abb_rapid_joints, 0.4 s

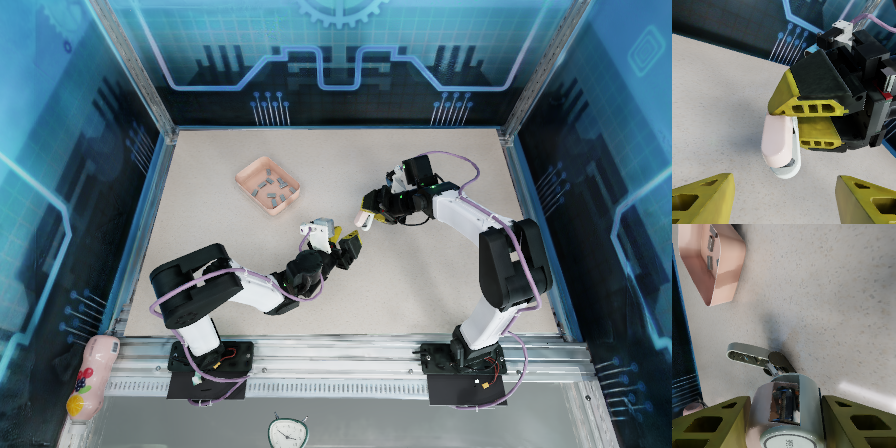R joints 18 98 64 -23 -37 39, 352 -80 116, 22 71 -66, -6 -67 -74, 35. L joints -60 98 28 62 -27 -32, 275 -23 138, 83 -54 -13, -43 -77 47, 52. Camera -169 -1 944, 50 1 -86, 1 -100 0
T_ROB_R: MoveAbsJ [18.0,98.2,63.7,-22.6,-37.2,38.6], vmax, fine, tool0;
T_ROB_R: g_MoveTo 34.5;
T_ROB_L: MoveAbsJ [-60.2,98.3,28.3,62.2,-26.5,-32.0], vmax, fine, tool0;
T_ROB_L: g_MoveTo 51.6;

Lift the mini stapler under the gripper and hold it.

T_ROB_R: MoveAbsJ [18.9,93.9,60.1,-12.7,-42.8,35.2], vmax, fine, tool0;
T_ROB_R: g_MoveTo 29.0;
T_ROB_L: MoveAbsJ [-60.2,99.0,28.1,64.5,-27.0,-32.5], vmax, fine, tool0;
T_ROB_L: g_MoveTo 51.8;
